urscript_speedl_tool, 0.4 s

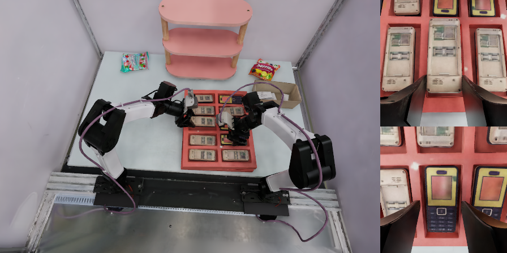R 202 864 412, -52 86 0, 3 1 100, 60. L 28 854 492, 88 47 -3, -1 -5 -100, 49. Camera 946, 1 88 47, 100 -2 0

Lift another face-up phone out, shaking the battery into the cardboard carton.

speedl(in_tool([-0.007, 0.005, 0.013, 0.03, -0.02, -0.04]), a=5) # right
rq_move(82) # right
speedl(in_tool([-0.013, 0.000, 0.007, -0.01, -0.02, -0.01]), a=5) # left
rq_move(235) # left
